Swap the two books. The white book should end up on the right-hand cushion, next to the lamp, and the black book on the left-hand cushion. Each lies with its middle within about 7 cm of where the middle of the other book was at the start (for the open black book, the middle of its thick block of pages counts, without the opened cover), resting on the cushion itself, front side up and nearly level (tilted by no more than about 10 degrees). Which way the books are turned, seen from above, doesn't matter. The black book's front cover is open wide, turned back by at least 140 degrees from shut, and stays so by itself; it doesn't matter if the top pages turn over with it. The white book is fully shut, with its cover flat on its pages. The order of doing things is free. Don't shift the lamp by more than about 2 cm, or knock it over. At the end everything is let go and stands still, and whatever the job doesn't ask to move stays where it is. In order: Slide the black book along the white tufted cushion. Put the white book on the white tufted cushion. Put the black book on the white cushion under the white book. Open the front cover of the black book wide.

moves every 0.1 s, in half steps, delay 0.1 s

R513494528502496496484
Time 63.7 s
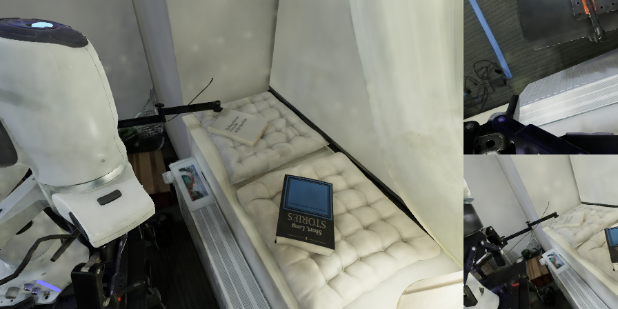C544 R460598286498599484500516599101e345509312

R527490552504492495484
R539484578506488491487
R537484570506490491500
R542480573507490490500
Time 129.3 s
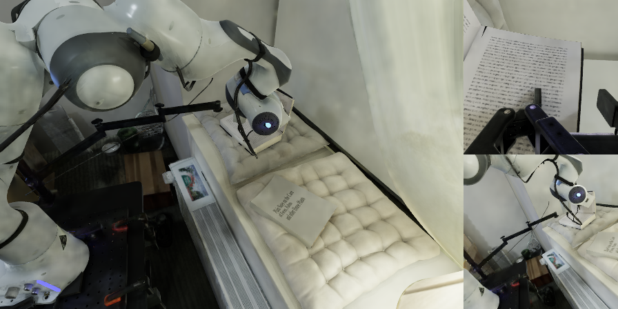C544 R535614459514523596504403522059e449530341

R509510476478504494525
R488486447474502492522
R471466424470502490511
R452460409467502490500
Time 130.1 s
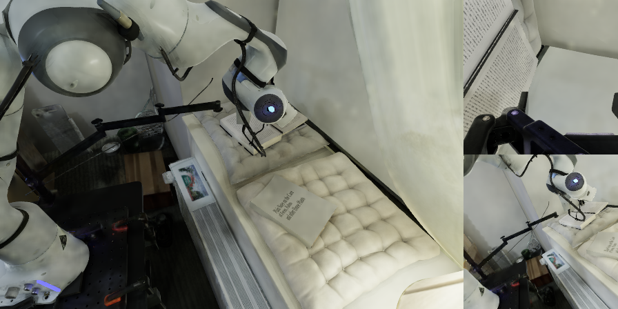C544 R535612447516540590495409542085e442522339

R428468394466502491500
R428468391466502491500
R430470393466502491500
R430470393466502491500
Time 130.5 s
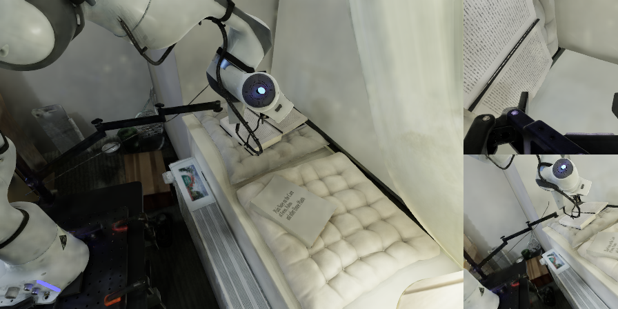C544 R529608435517553583490417555085e432512335

R430468393467502490500
R432470396467502490500
R431468394467504490500
R431468394469504488500
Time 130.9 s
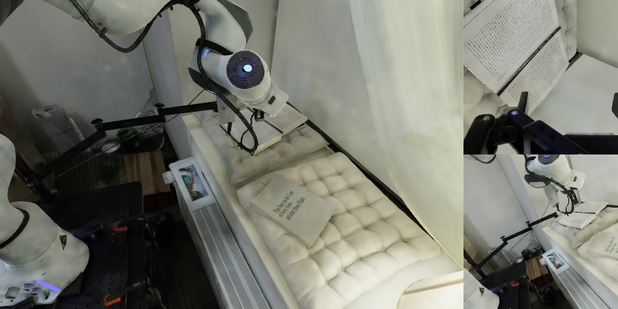C544 R523604422519564575485427566085e421505331

R432468396469504488500
R432468396469502488500
R432468396470502487500
R436470401473502488500
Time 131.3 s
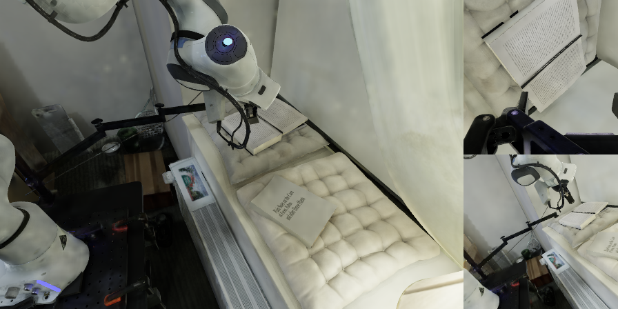C544 R517600410522573564481439577085e409500326

R448476421480504490500
R454480429483504490500
R459484436484504492500
R464488439485504494500
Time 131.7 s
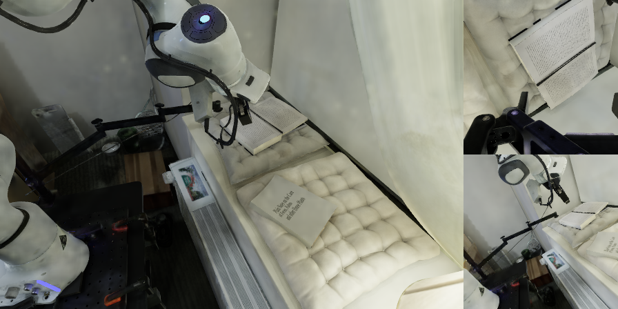C544 R511596401525579557478448582085e399498321

R468490447487504492500
R471490454490504493500
R471492462491502494500
R472492466492502496500
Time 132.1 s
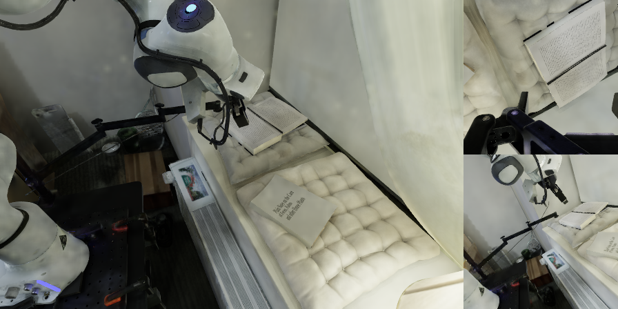C544 R509594395527581552477453585085e394497319

R473492468492502496500
R473492468492502496500
R473494470493502498500
R475496476
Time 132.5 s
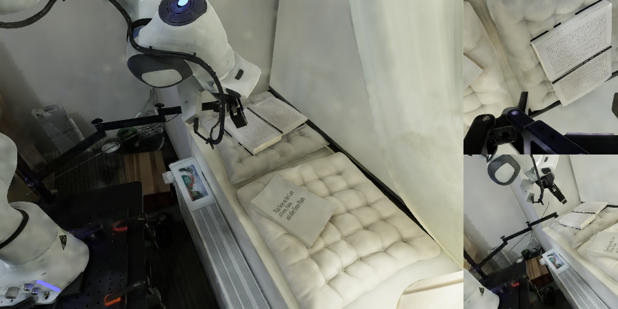C544 R508593392528582549476456587085e391497318

R478498481
R479500486
R480500487
R482498489
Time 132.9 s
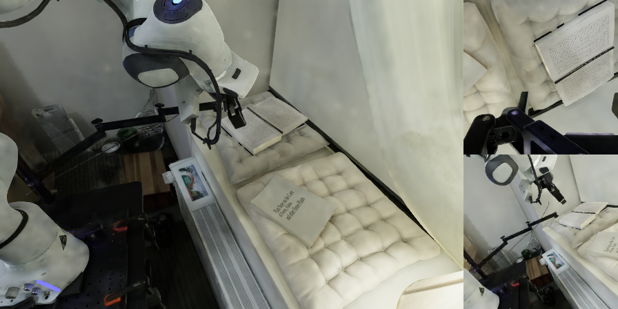C544 R507593391529583548476457587085e389497318

R487498492
R492498496
hold
hold
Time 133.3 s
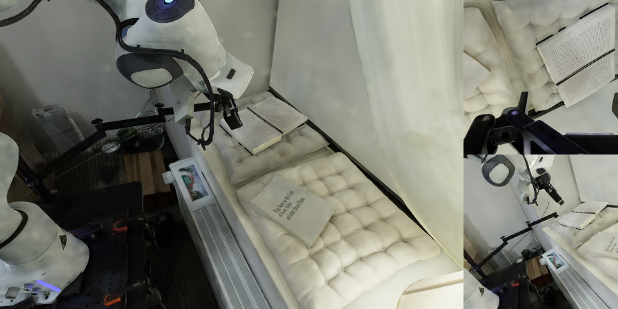C544 R505593389529583547476458588085e386497317

hold
R504500502
R504500502
R504500502
R504500502
R504500502
R504500502
R504500502
R504500502
R504500502
R504500502
R504500502
R504500502
R504500502
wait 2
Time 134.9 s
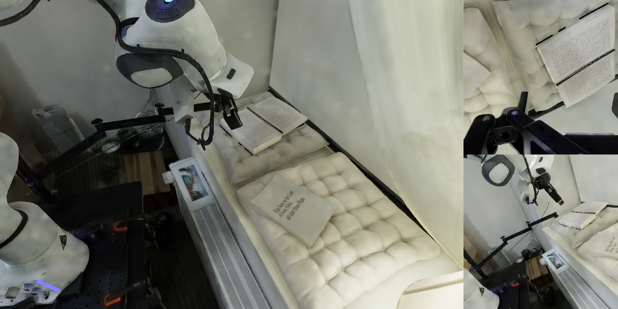C544 R505593389529583547477458588085e386497317

hold
hold
hold
hold
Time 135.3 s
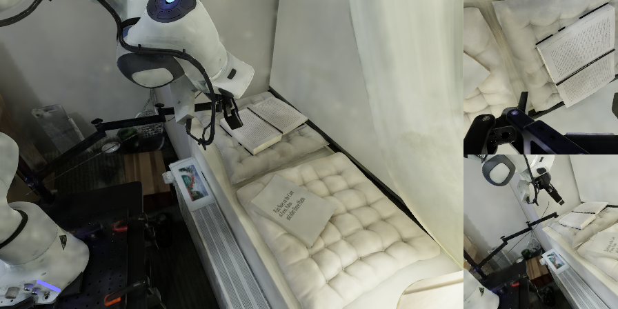C544 R505593389529583548477458588085e387497317

hold
hold
hold
hold
